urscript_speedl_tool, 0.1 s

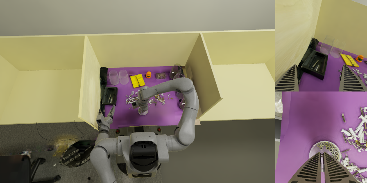R 52 1327 484, 0 100 0, -23 0 97, 7. L -250 1195 459, -5 39 92, 94 -30 18, 119. Camera 1352, 0 89 46, 100 0 0

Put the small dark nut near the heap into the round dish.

speedl(in_tool([0.000, 0.000, 0.000, 0.00, 0.00, 0.00]), a=5) # right
rq_move(251) # right
speedl(in_tool([0.000, 0.000, 0.000, 0.00, 0.00, 0.00]), a=5) # left
rq_move(2) # left
